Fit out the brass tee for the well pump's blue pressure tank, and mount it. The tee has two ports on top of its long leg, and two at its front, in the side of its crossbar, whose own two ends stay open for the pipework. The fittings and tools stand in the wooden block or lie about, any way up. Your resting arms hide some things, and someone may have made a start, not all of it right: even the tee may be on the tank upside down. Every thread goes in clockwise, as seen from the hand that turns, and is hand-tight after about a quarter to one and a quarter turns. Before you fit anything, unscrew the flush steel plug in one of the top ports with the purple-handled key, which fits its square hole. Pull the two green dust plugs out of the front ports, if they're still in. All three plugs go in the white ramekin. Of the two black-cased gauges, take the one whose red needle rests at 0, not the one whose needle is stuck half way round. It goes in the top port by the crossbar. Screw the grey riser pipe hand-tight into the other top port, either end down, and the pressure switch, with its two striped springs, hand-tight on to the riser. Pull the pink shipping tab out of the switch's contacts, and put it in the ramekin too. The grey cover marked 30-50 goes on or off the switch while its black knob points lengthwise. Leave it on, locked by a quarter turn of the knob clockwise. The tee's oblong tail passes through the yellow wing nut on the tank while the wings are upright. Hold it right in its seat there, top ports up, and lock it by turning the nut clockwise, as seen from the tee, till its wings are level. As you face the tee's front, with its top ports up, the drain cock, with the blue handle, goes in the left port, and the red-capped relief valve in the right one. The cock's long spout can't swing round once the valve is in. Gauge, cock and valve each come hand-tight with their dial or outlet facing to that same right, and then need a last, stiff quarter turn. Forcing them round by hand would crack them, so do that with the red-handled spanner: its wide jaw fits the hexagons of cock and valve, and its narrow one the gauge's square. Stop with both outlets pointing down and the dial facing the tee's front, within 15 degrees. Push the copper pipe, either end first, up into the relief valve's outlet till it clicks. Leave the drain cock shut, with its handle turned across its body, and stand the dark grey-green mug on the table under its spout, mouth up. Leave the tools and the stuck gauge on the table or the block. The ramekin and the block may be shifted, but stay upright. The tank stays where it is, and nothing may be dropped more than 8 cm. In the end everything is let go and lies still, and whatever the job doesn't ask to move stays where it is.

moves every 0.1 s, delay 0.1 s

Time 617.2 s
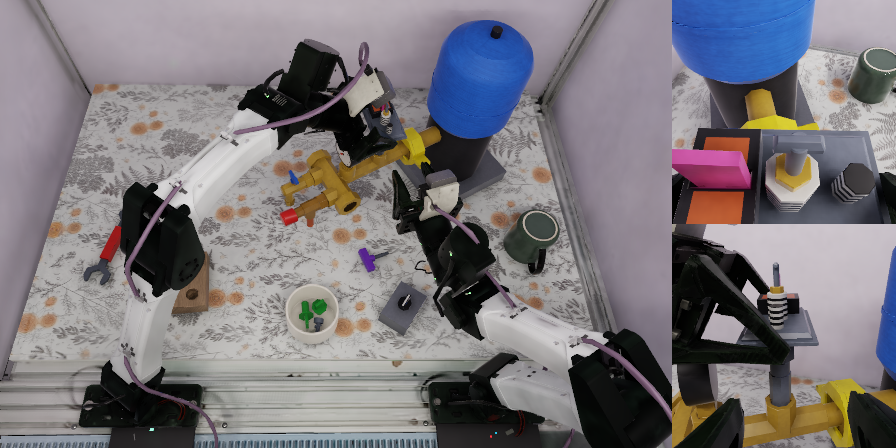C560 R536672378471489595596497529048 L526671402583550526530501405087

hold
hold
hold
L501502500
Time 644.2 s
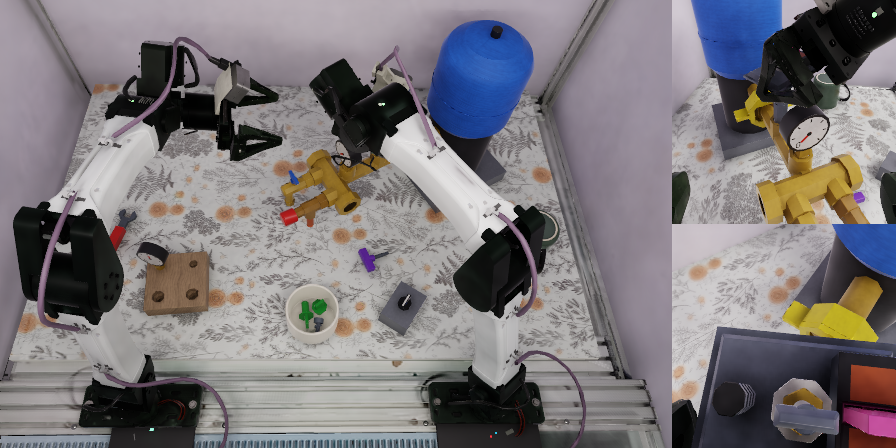C560 R526673399529570566591501459092 L480660394597522513514499401092

R503490491501502498500
R494483491502498499500
R487475492503495501500
R485470496505489503500
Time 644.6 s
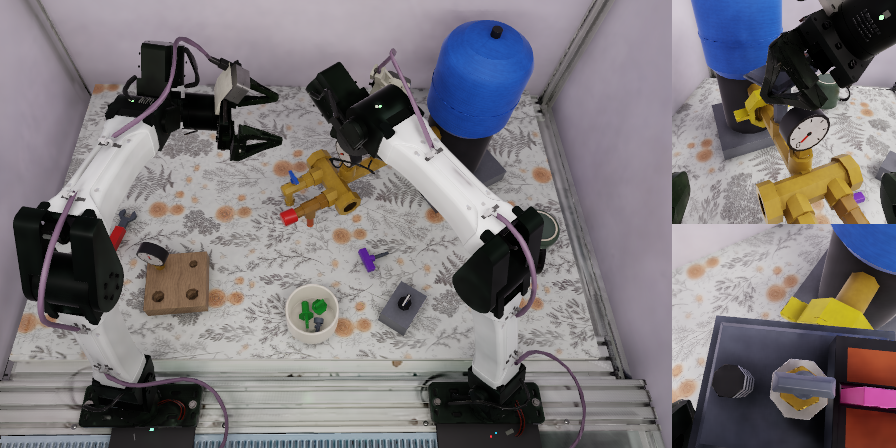C560 R525672397529570566591500459092 L480660394597522513514499401092

R487469500506484503500
R495479498504478501500
R497479496504472502500
R500479496504469503500
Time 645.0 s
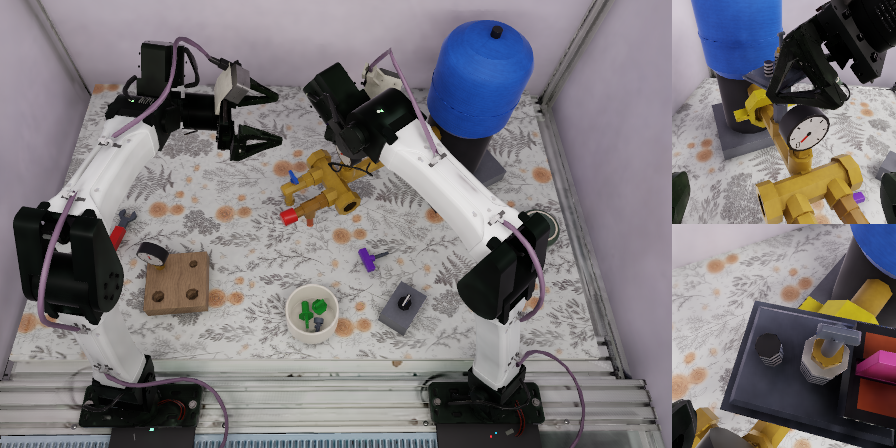C560 R522670396522569569596499471092 L480660394597522513514499401092

R500477498504467502500
R501480500504467502500
R498484500503465501500
R497487499503464501500
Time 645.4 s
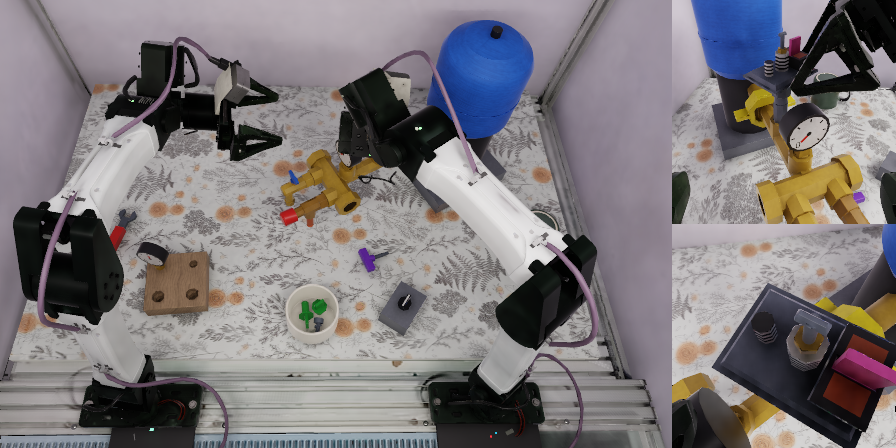C560 R525669393504569572600499496092 L480660394597522513514499401092

R496485498503464501500
R496484497504464502500
R496482497505463502500
R496483496505463502500
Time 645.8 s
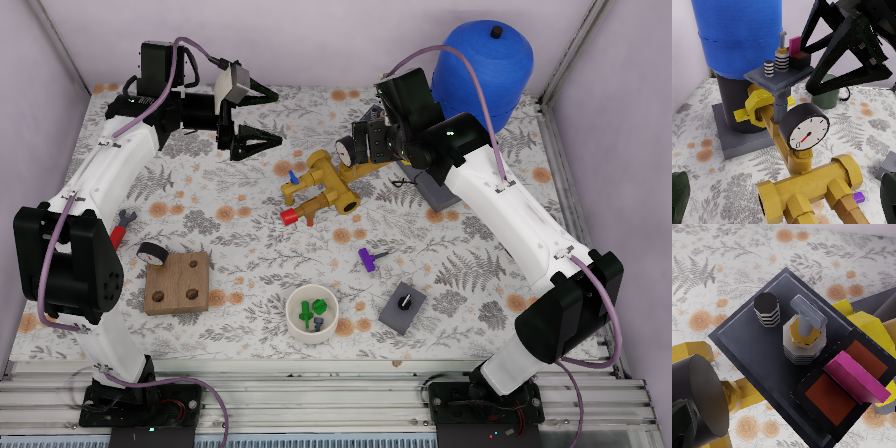C560 R527670393485571569597498523092 L480660394597522513514499401092

R496484495505463502500
R496484495505463502500
R495485493505463503500
R497485492504463503500
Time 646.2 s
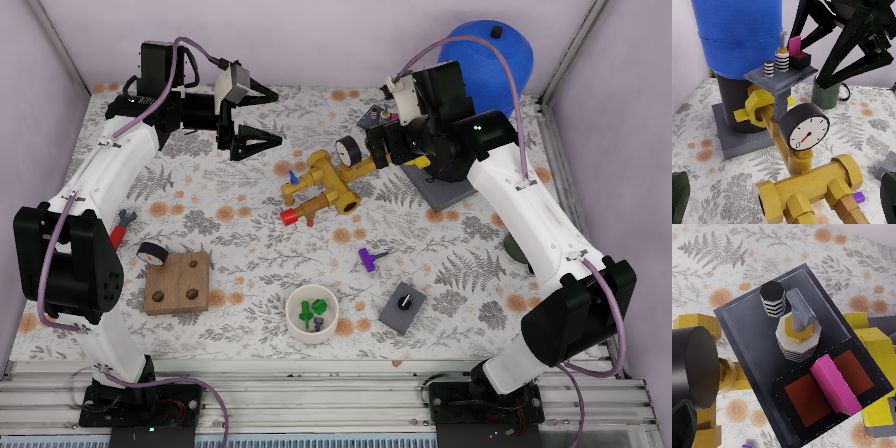C560 R529669394468572562588498548092 L480660394597522513514499401092

R497485491503463503500
R496485491503463503500
R495484493503463503500
R495484496503465504500
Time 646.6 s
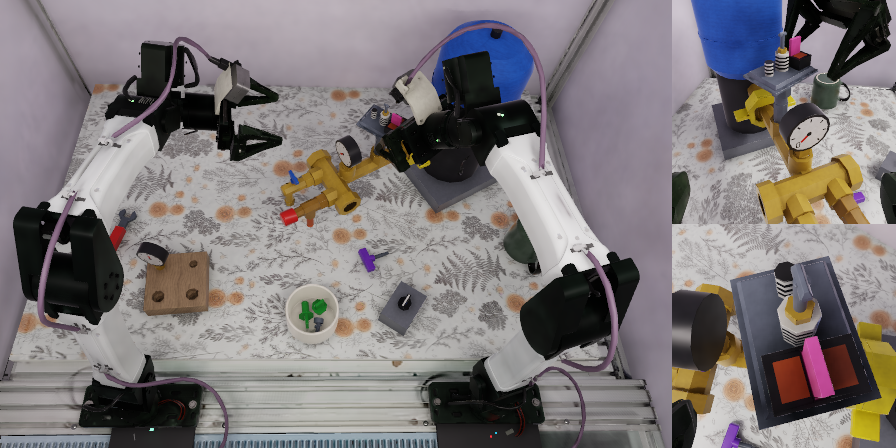C560 R532669394453572551572498570092 L480660394597522513514499401092

R496483498503467504500
R496483497504474505500
R495483496504480506500
R495483495504485506500
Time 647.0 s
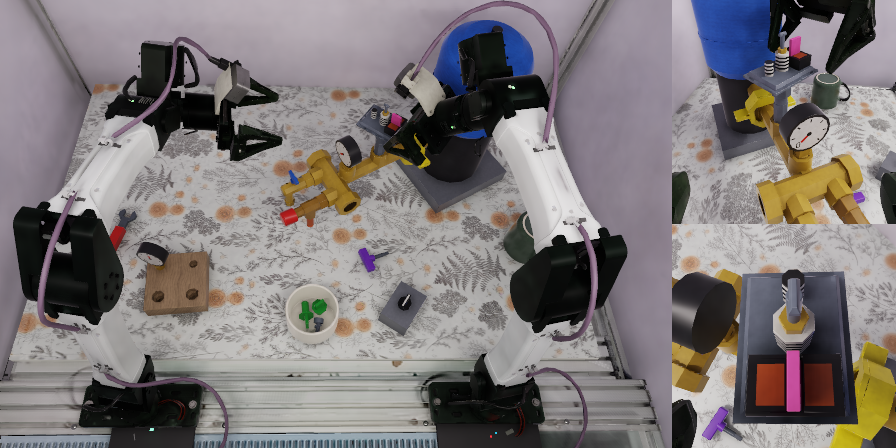C560 R533669396444573538554498584092 L480660394597522513514499401092

R495479500505488506500
R497479504505490506500
R498481505505491506500
R498483502504492506500
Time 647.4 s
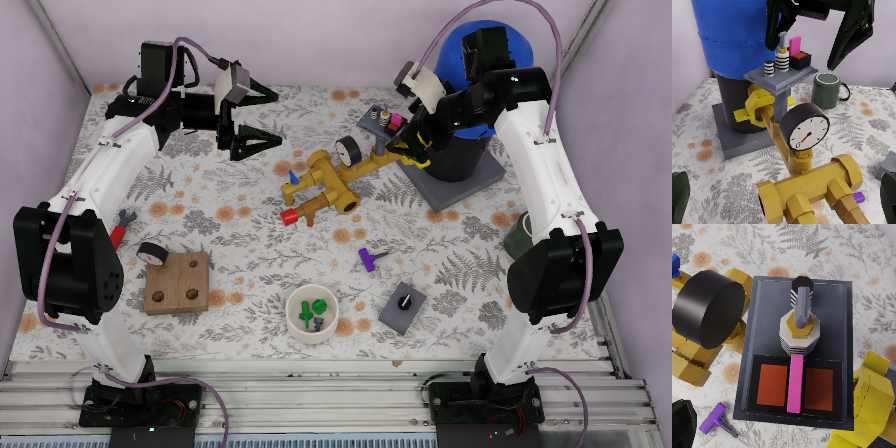C560 R532668397441572535548496588092 L480660394597522513514499401092

R497484500504493506500
R496484498503494506500
R496483497503495507500
R496483498503495507500
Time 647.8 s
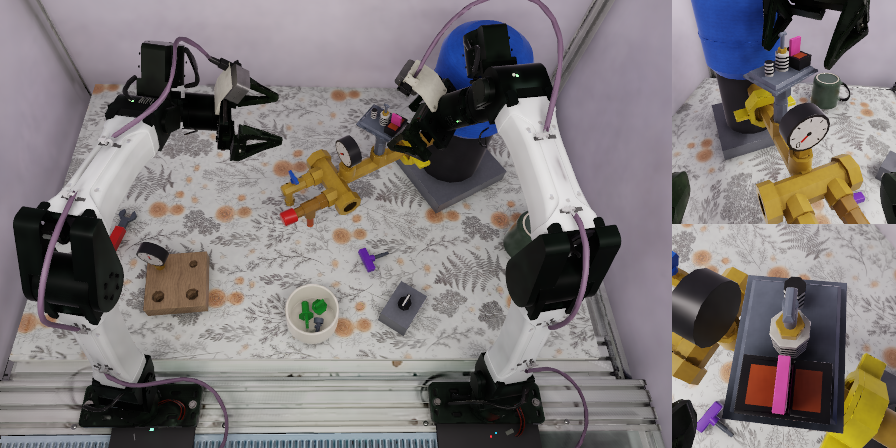C560 R533668397440572534546496589092 L480660394597522513514499401092

R496483498503495507500
R496485498503496506500
R496489498502496504500
R496495497501497503500
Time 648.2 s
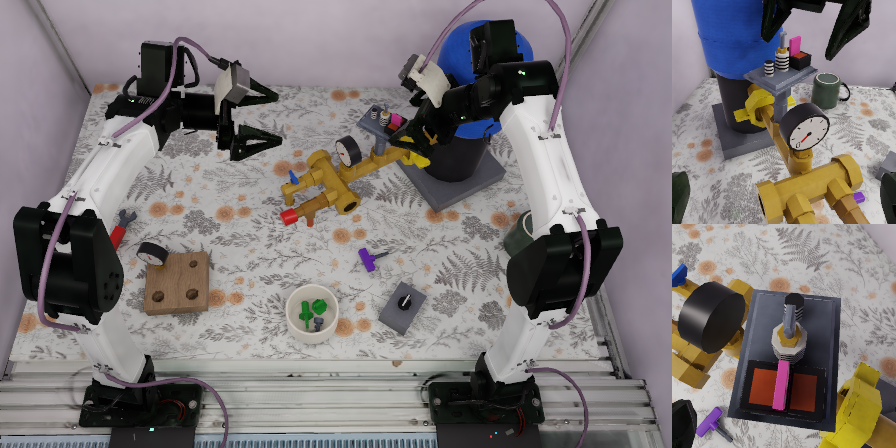C560 R533665398437569534544496590092 L480660394597522513514499401092

R498497498
hold
hold
hold
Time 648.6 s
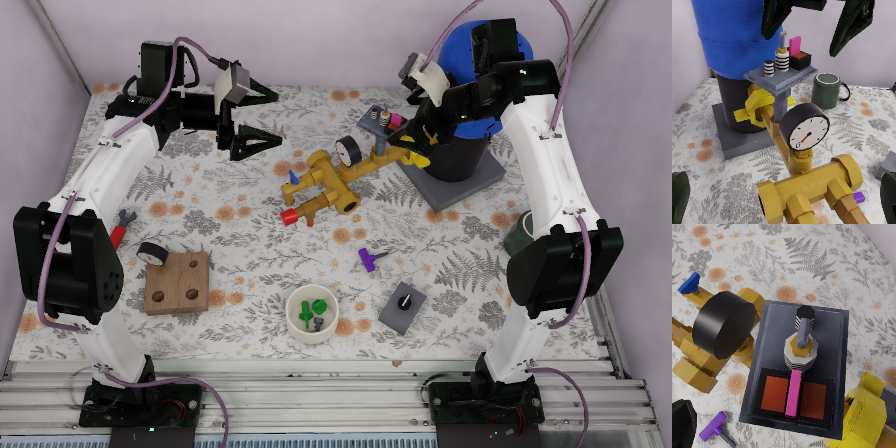C560 R531663397434567533542496591092 L480660394597522513514499401092

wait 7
R499501504500508499500
R497501507500515498500
R495501504500516498500
R491496499501514498500
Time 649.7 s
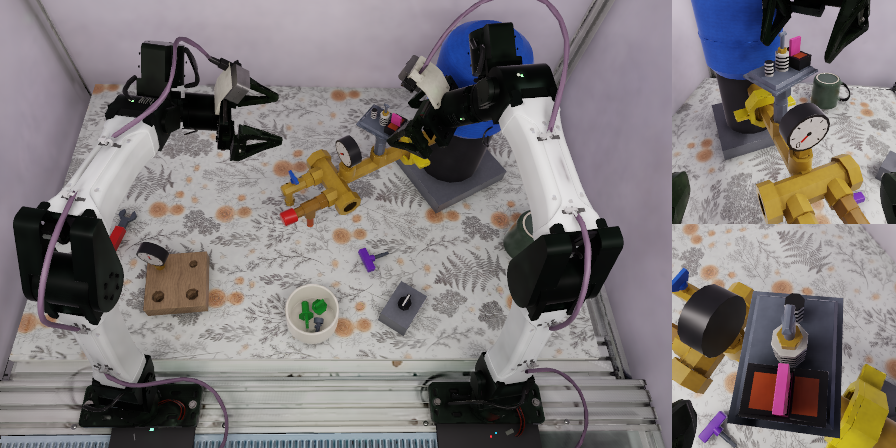C560 R532667398437569535547498588092 L480660394597522513514499401092

R490492499502509499500
R493493502503507500500
R494497505503505500500
R494500506502504500500
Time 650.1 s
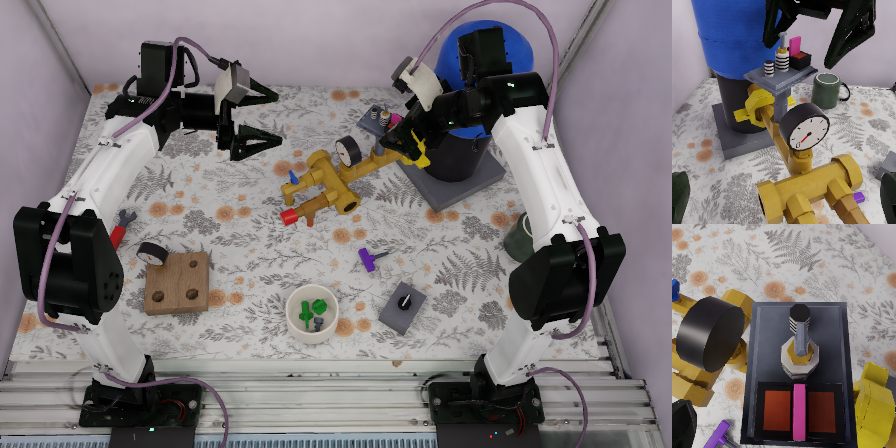C560 R530667398440569540554498584092 L480660394597522513514499401093

R491501506502502500500
R489501506503502500500
R491502505
R491505505
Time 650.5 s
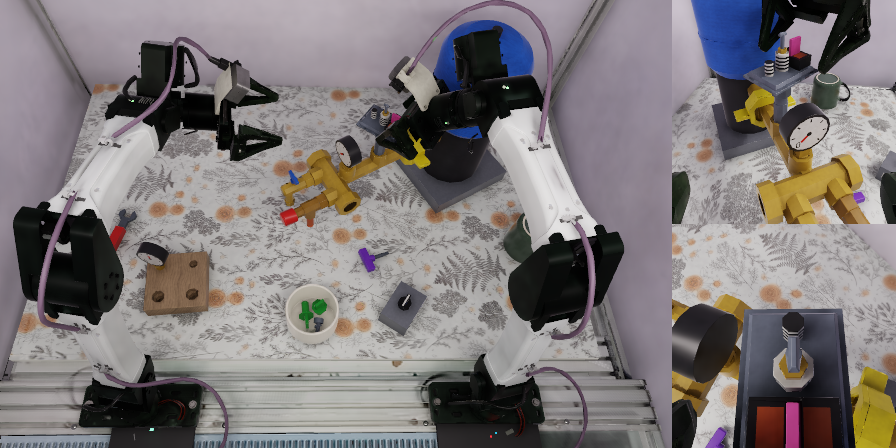C560 R529668399440569541555497584092 L480660394597522513514499401093

R492503505
R491503505501501499500
R491504504
R491506504
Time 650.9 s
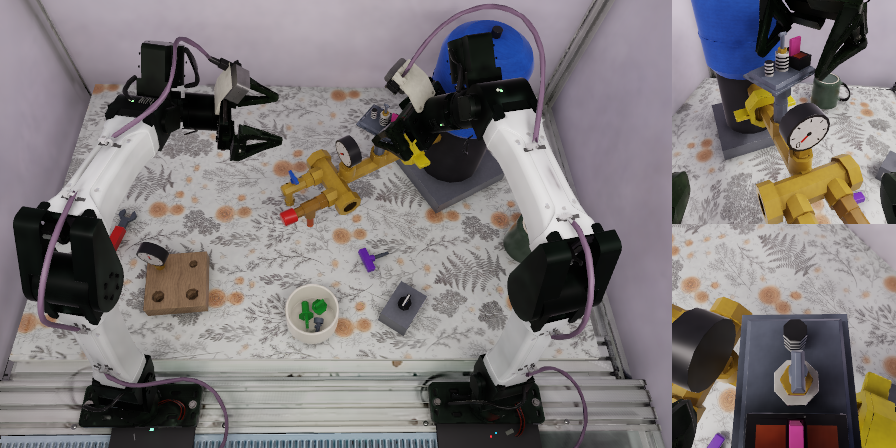C560 R527669399440568542555497583092 L480660394597522513514499401093

R491509504
R493509504
R494509504
R495505504
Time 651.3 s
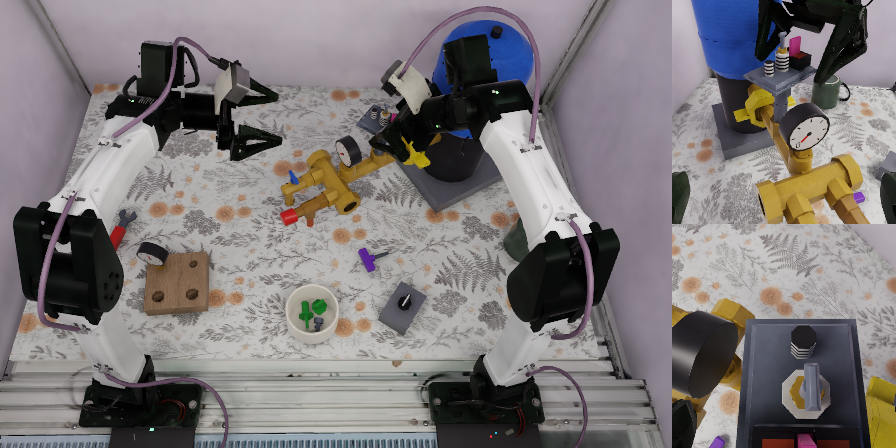C560 R526670400440568542555496584092 L480660394597522513514499401093

R495504504
R495504503
R495504503
R496504503
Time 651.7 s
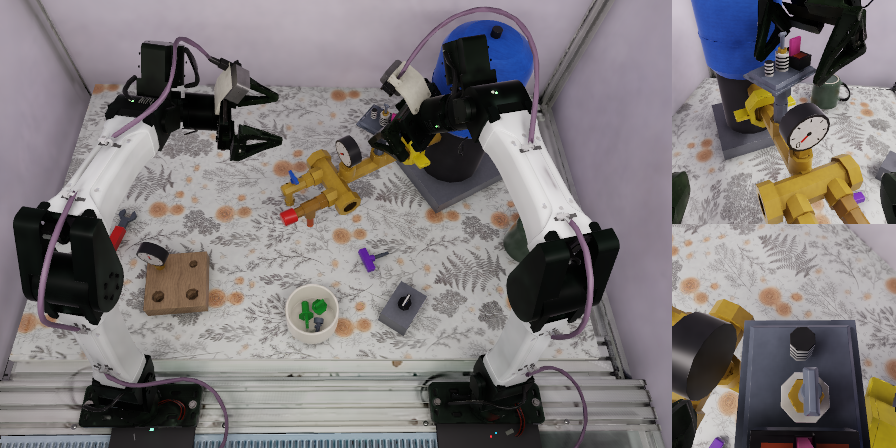C560 R526670400441568542555496583092 L480660394597522513514499401093

R498504503
R500503502499501499460
R500501501499500500460
R500498500500500500460
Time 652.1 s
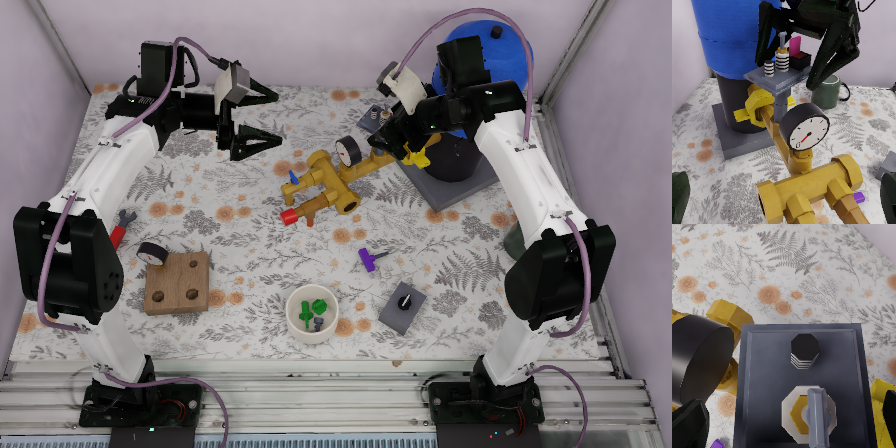C560 R525671401442569542556496583069 L480660394597522513514499401093

R499498499499499500460
R499498499499499500460
R499498499499499500460
R499498499
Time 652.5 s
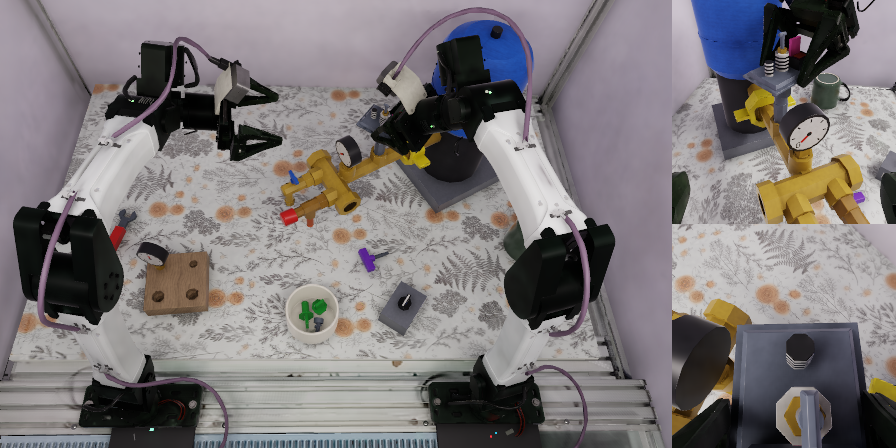C560 R525672401442570542556496583058 L480660394597522513514499401093

R499498499
R499498499
R499498499
R499498499
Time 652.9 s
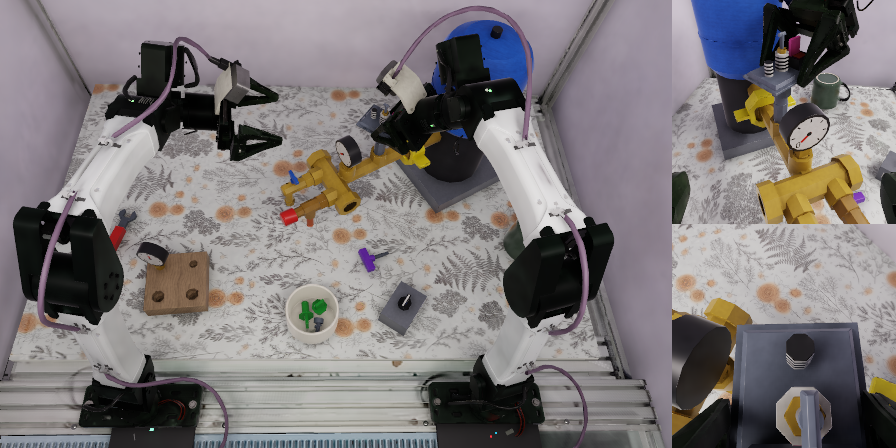C560 R525672401442570542556497583058 L480660394597522513514499401093

R499498499
R499498499
R499498499
R499498499
R499498499
R499498499
R499498499
R499498499
R501498503502502501490
R503498508502505501490
R504498509502512501490
R506497511503518501490
R507498510503525501490
R508499507503530501490
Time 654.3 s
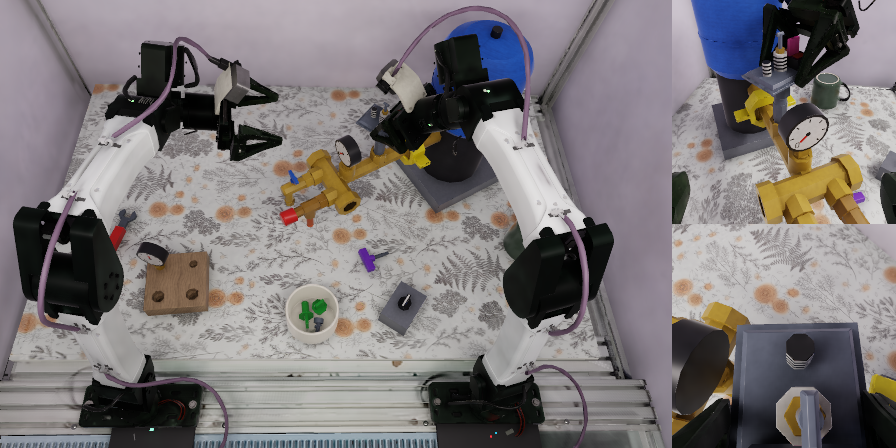C560 R525672401445570544561498579058 L480660394597522513514499401093

R510499506503533501490
R511500505502534501490
R511501504502535501490
R512502503501535501490
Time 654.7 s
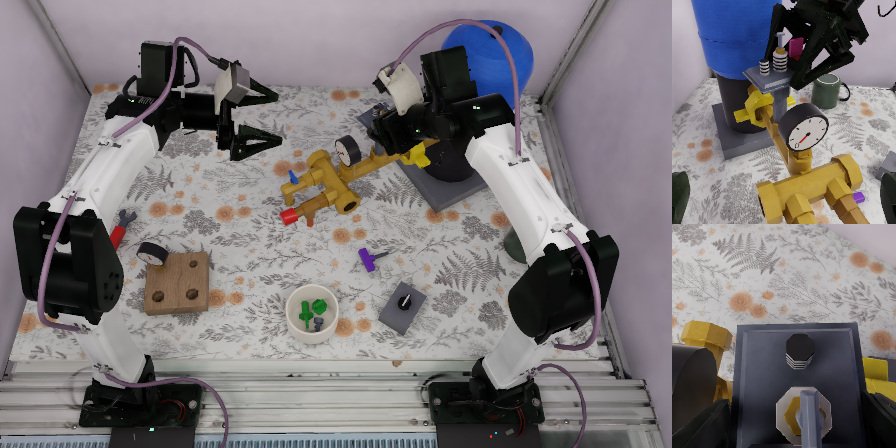C560 R525672401457570557578497562058 L480660394597522513514499401093

R513502502501536501490
R514503500501536501490
R514504499501536501490
R515505498501536501490
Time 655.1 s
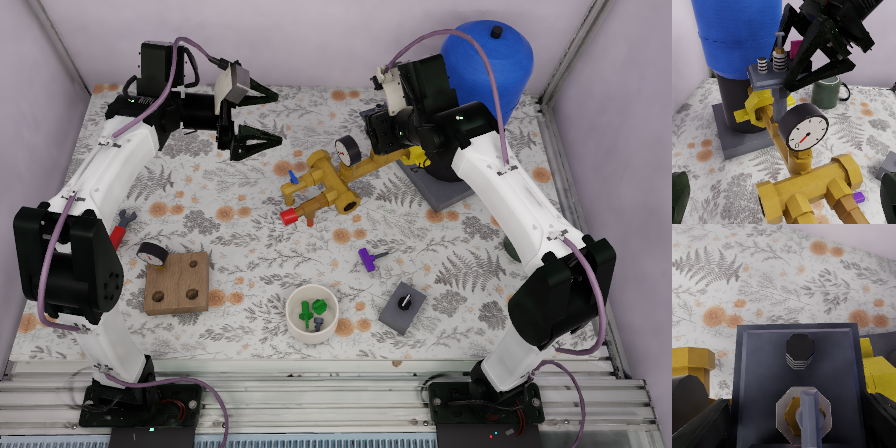C560 R525672401474570566592497539058 L480660394597522513514499401093

R515505496501535501490
R515506496501535500490
R516506494500535499490
R516506493498535498490
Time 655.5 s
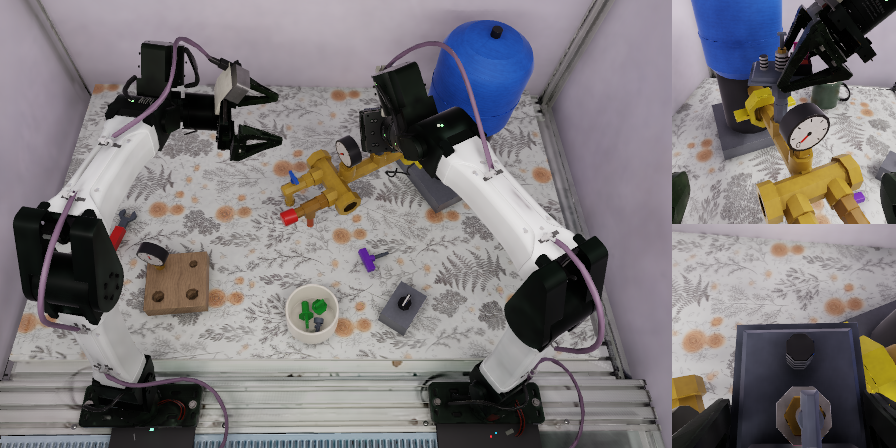C560 R526672400491569572599499513058 L480660394597522513514499401093

R516507492498535498490
R516508490497535497490
R514506491499533498490
R512505492499532498490
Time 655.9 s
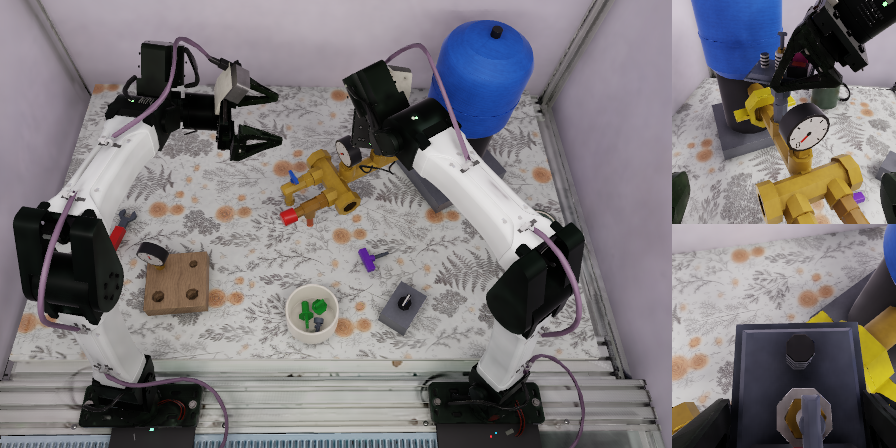C560 R526672400511569571599498487058 L480660394597522513514499401093

R507503496501527500490
R502501500503523501490
R502501499503516501490
R503501498503512501490
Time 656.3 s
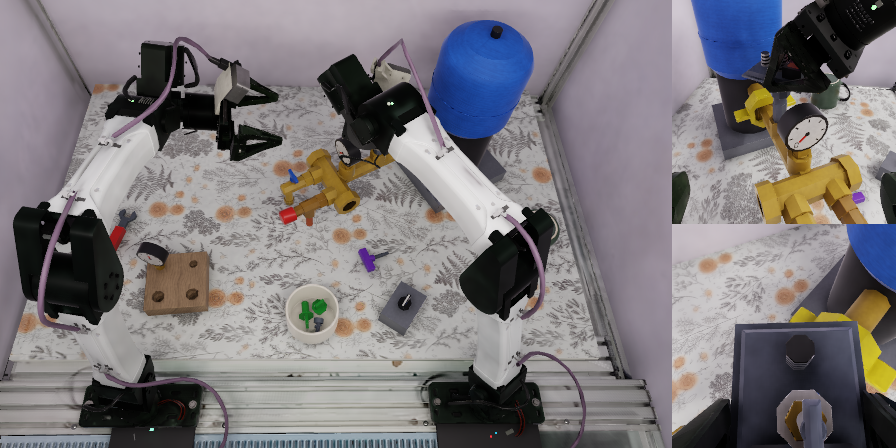C560 R526672400525570567595498468058 L480660394597522513514499401093

R503501498503509501536
R502501498503507501536
R502501499503507500534
R505501501503505499500
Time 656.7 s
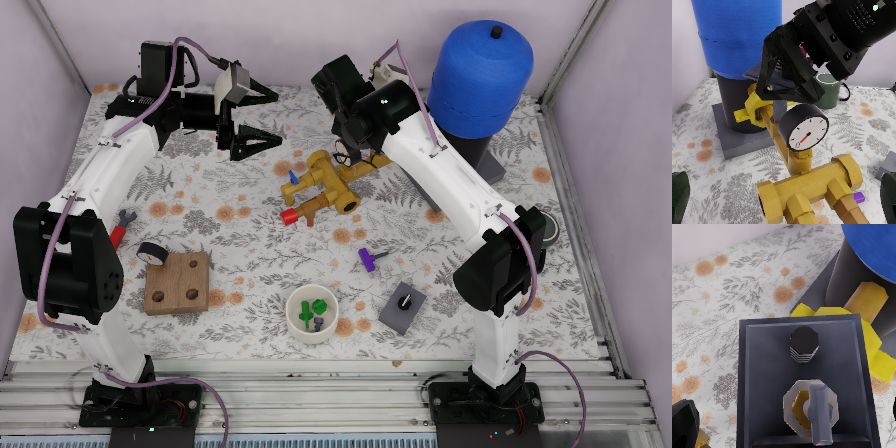C560 R525672399526570566593500463091 L480660394597522513514499401093

R508501502502505497500
R509500503502504496500
R509500503502503496500
R508498496500502496500
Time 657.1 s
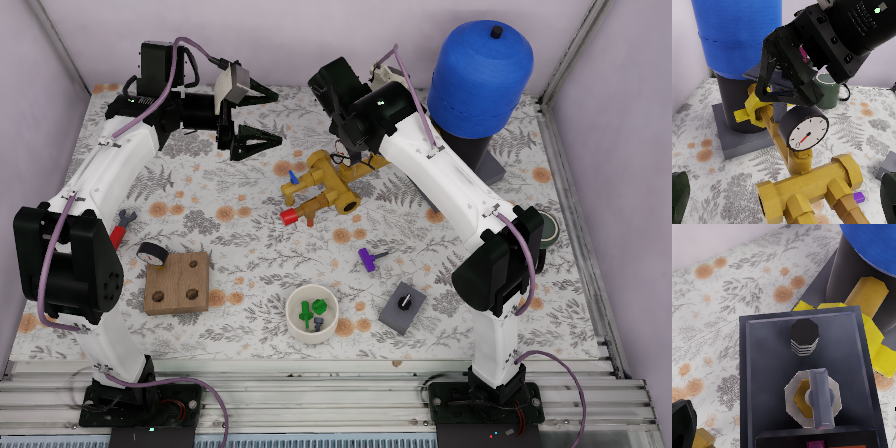C560 R525672399528570566592501460092 L480660394597522513514499401093

R506495489498502496500
R497488489499498498500
R486480490502494501500
R480477495504487503500
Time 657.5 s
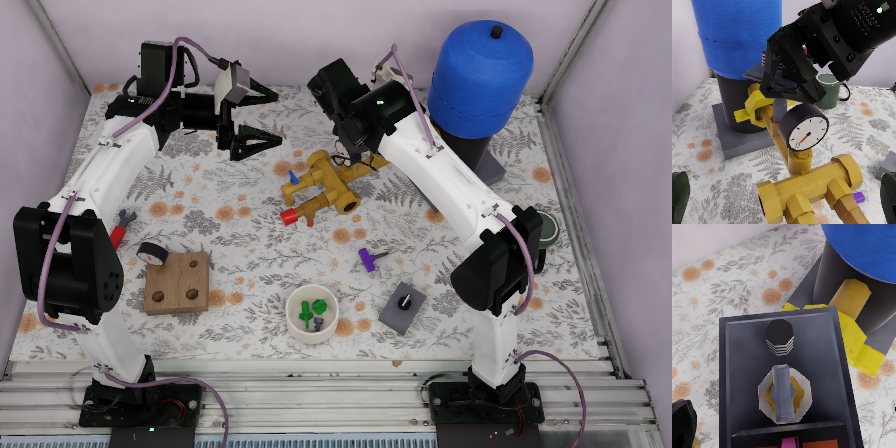C560 R526671398531569565591499459092 L480660394597522513514499401093

R482479497504482502500
R490483497502476501500
R496485493501471501500
R499485491501467502500
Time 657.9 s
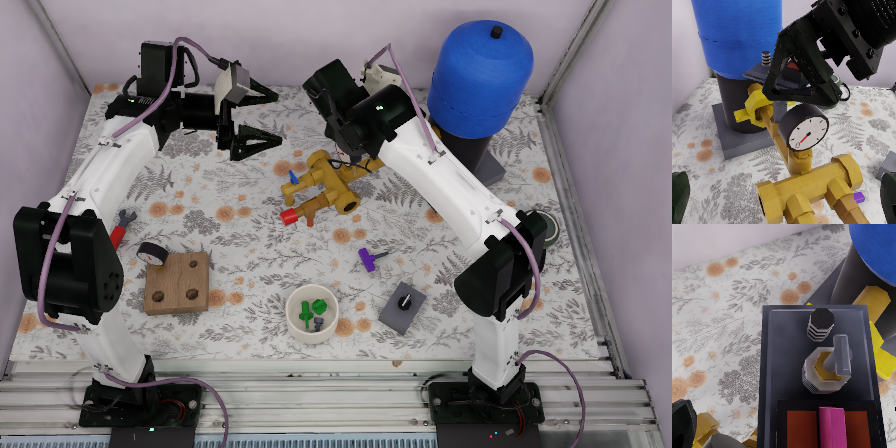C560 R522669397523568569596497471092 L480660394597522513514499401093

R499484493501466502500
R498486497502465503500
R494489498501464502500
R492493497501462502500
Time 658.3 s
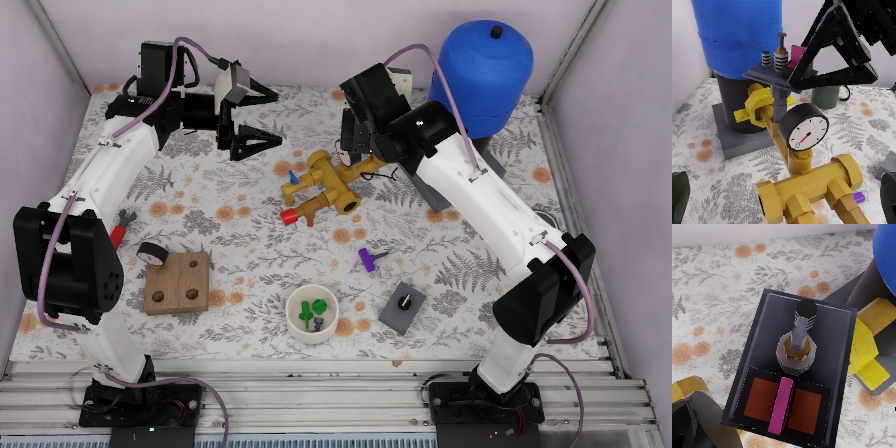C560 R526667394506569572600496495092 L480660394597522513514499401093

R491492496501462502500
R491491495502461502500
R491489494503461503500
R492489493503461503500
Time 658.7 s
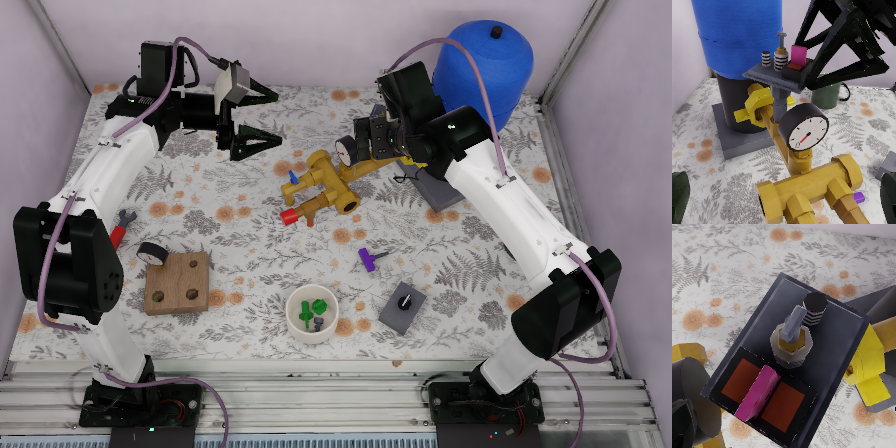C560 R528668394487572568597496523092 L480660394597522513514499401093

R492490492503461503500
R492489492503461503500
R491490490503461504500
R492490489502461504500
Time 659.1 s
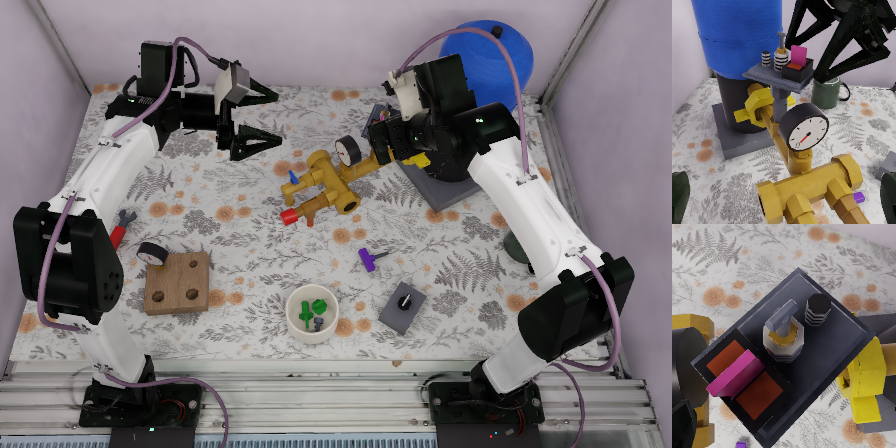C560 R531668395470573561588496547092 L480660394597522513514499401093

R492490488502461504500
R491488490502461504500
R490489491501461505500
R491489494501462505500
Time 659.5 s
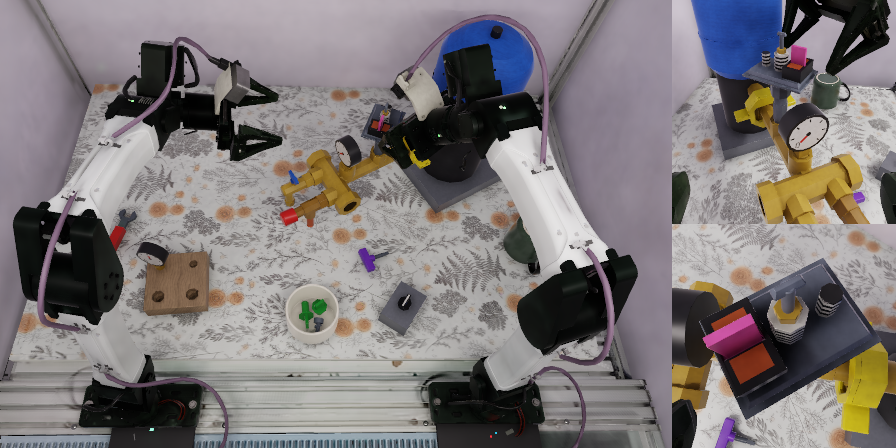C560 R533668394456574550572496569092 L480660394597522513514499401093

R492489495502465506500
R491489493502472506500
R490488492503478507500
R489486493503483507500
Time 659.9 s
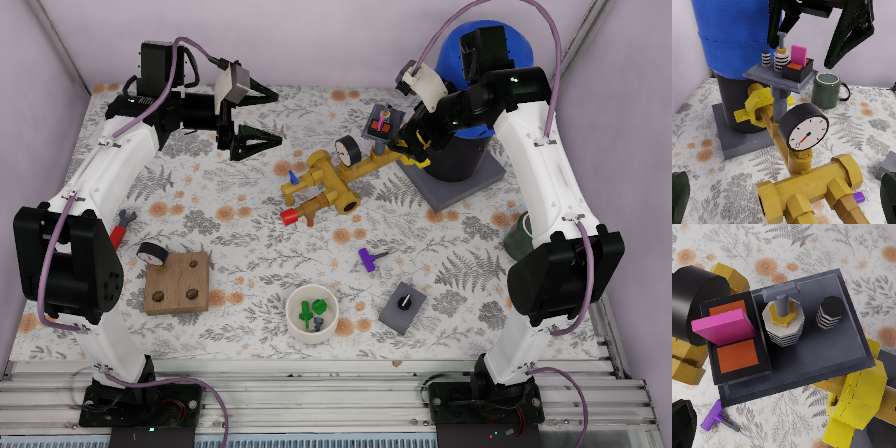C560 R534668396446575537554497584092 L480660394597522513514499401093

R491484498504486508500
R492484502504489508500
R494486503504490508500
R493487501504491507500
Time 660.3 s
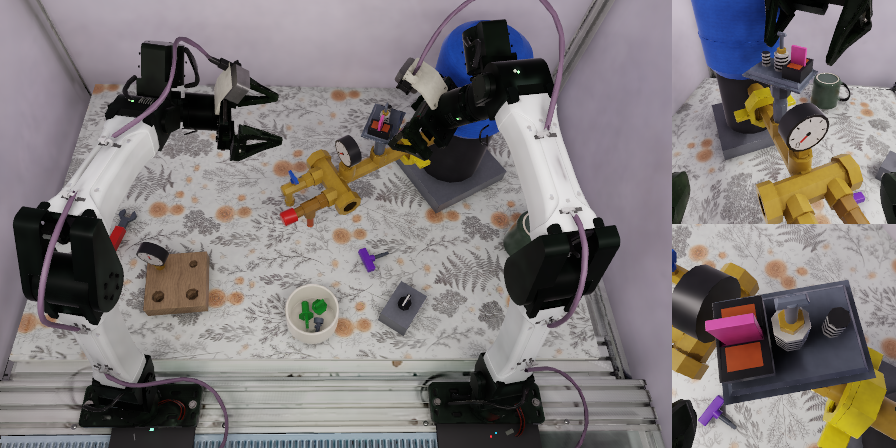C560 R534667397443575534548496588092 L480660394597522513514499401093

R492487498503491507500
R491487496503492507500
R491487496503493508500
R492488496503493508500
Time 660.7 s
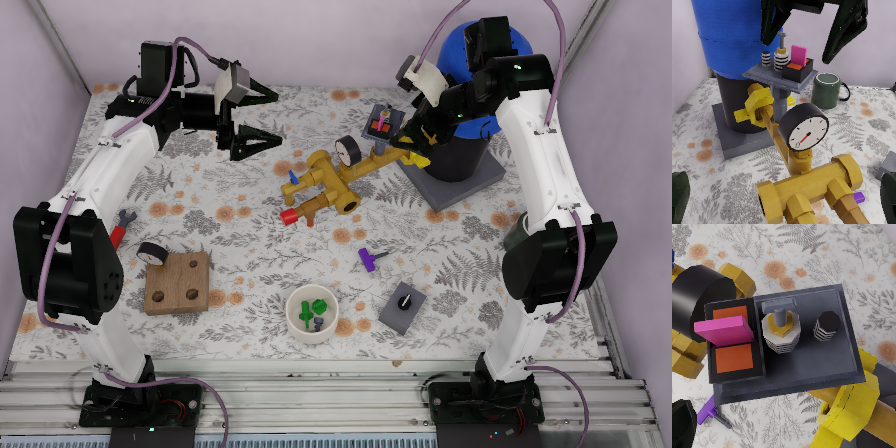C560 R534667398443575534546496589092 L480660394597522513514499401093

R492488496503493508500
R492489496502494507500
R492490497502495506500
R493492497502496505500
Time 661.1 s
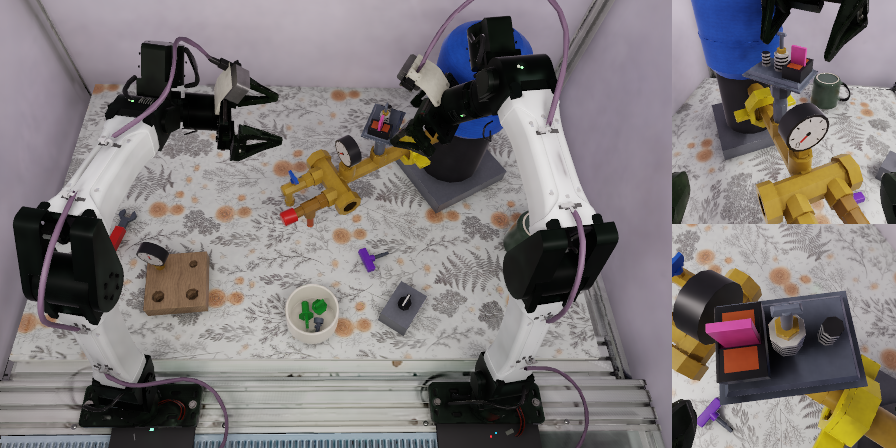C560 R533666398439572532543496590092 L480660394597522513514499401093

R495494498501498503500
R498496499
R499497500
R500498501
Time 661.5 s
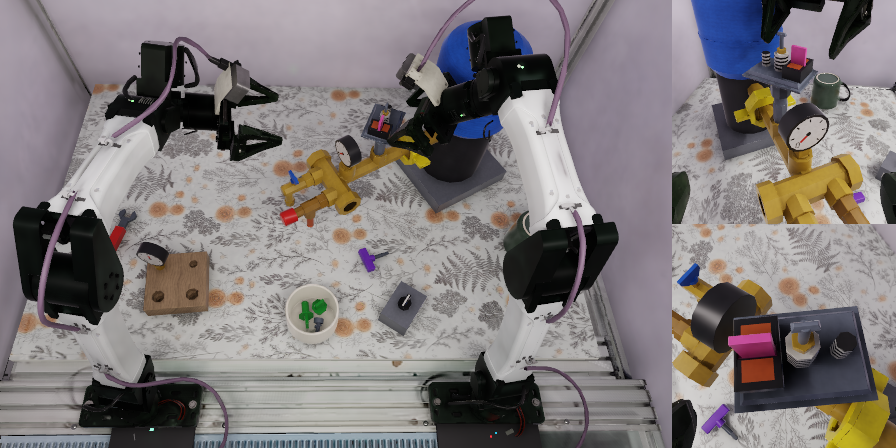C560 R532665397436570531541498591092 L480660394597522513514499401093

R501498501
R501498501
hold
hold
hold
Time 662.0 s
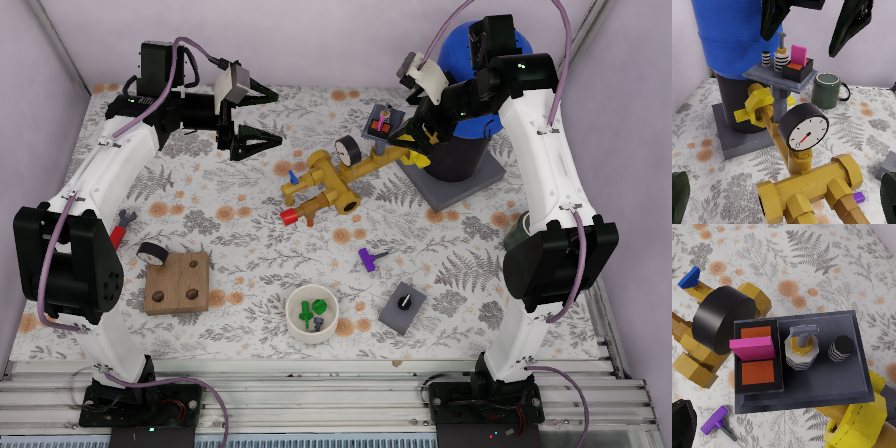C560 R531664397435570531541497591092 L480660394597522513514499401093

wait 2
R499503499499496499500
R498505499498492499500
R495506503499491499500
R493512505498492500500
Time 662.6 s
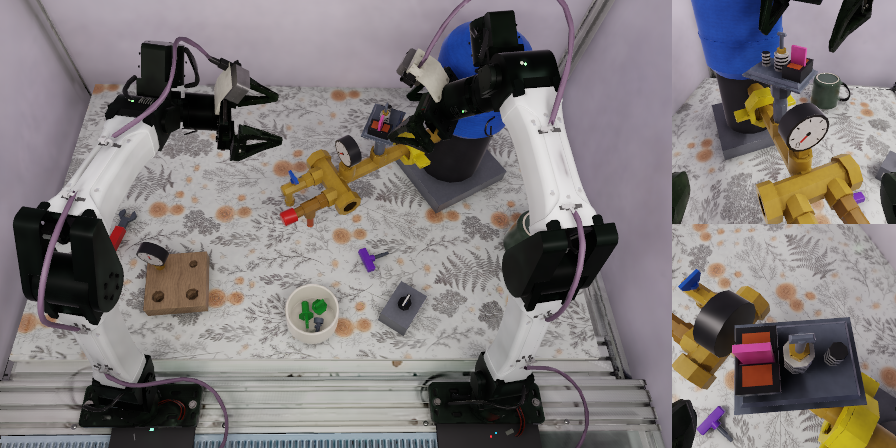C560 R531662398435569532539494592092 L480660394597522513514499401093

R493517503496494500500
R492516500496496500500
R492513499497497501500
R492512499497497501500
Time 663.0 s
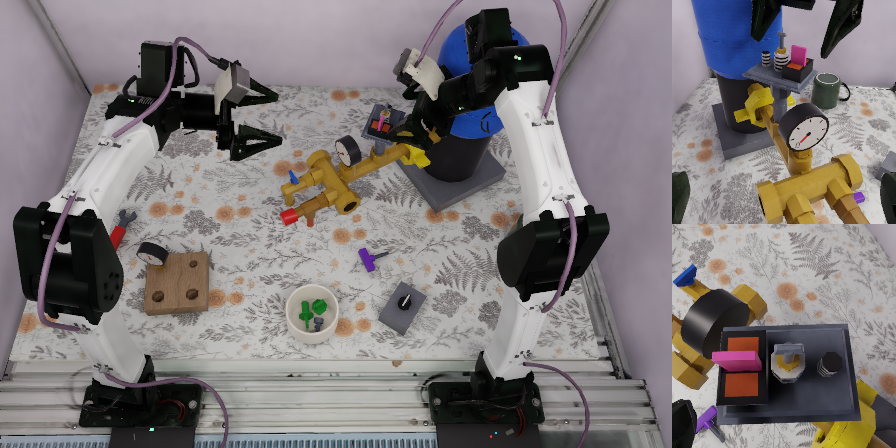C560 R531664400435570529535494593092 L480660394597522513514499401093

R490514500497497501500
R489516500497497501500
R487518501497497501500
R486520501496498501500
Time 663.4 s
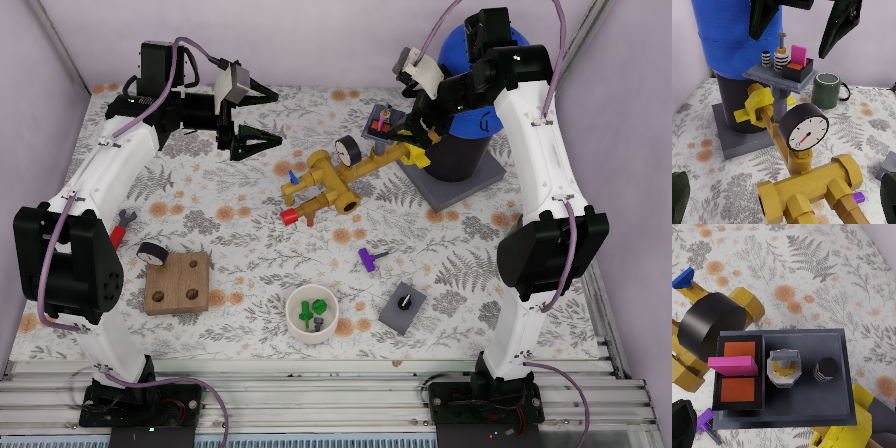C560 R530664400434569530535493593092 L480660394597522513514499401093

R486520500496498501500
R487520500495499501500
R488520499495499500500
R489519498495499500500
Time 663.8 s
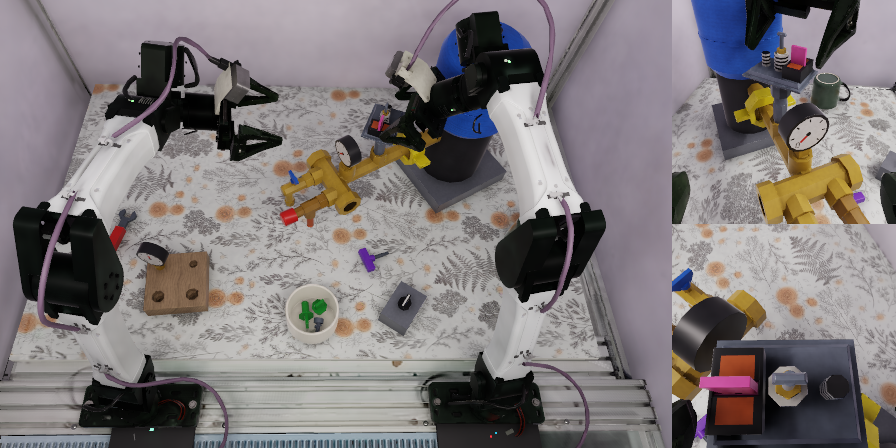C560 R528666401434569529534493594092 L480660394597522513514499401093

R489520497494499500500
R491520497494499500500
R493518497495499499500
R495516497495499499500
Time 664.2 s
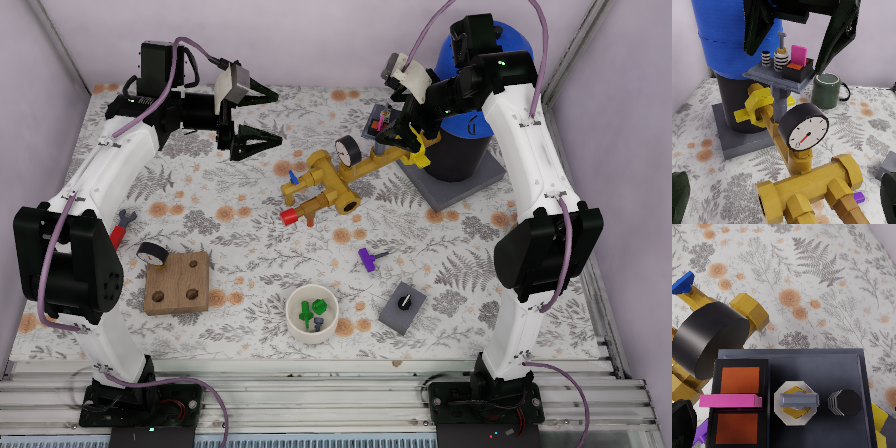C560 R526667401433569528533494594092 L480660394597522513514499401093

R495516497495499499500
R495516497495499499500
R495516497495499499500
R496515497495500499500
R497512499496500500500
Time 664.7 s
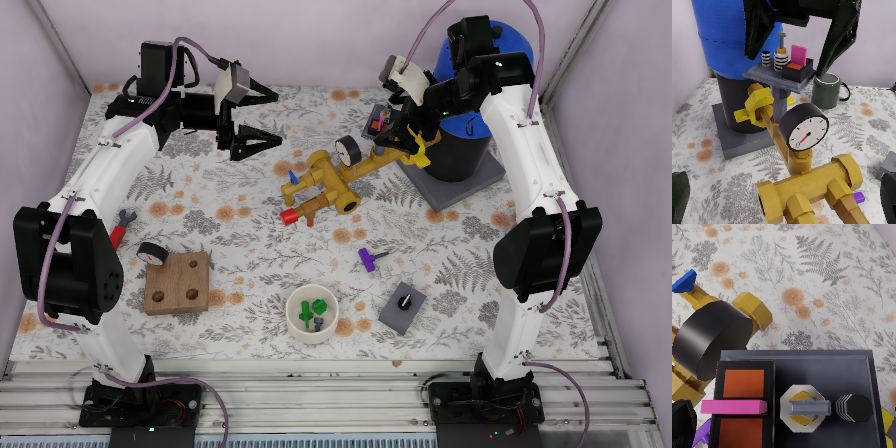C560 R525669400433569527533495594092 L480660394597522513514499401093

R499507501498501500460
R500503502499501500460
R500500499499500500460
R500500498499500500460
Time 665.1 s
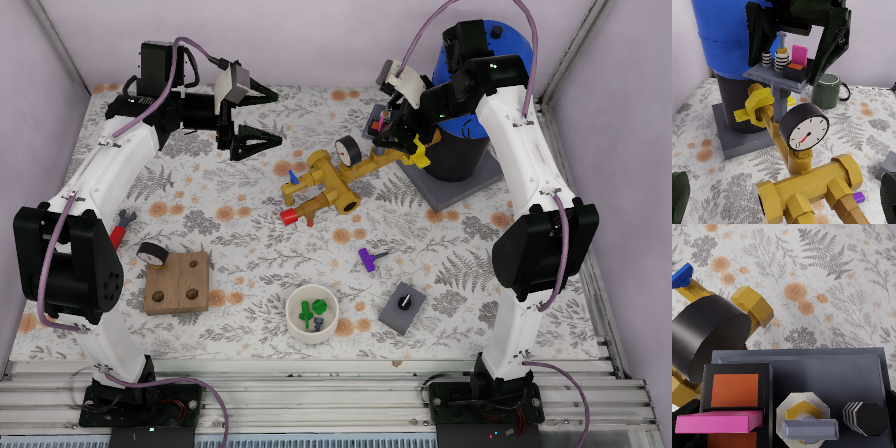C560 R525671401434570526533496594080 L480660394597522513514499401093

R500500498499500501460
hold
hold
hold
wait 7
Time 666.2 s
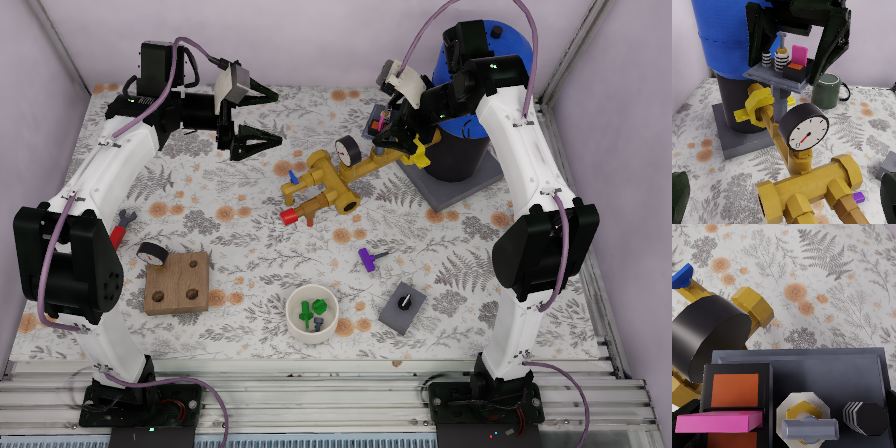C560 R525671401434570526533497594080 L480660394597522513514499401093

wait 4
R500498504501502500490
R501497511502505500490
R502496513502512500490
R503495515503518500490
R504496513502525500490
R505496512502531499490
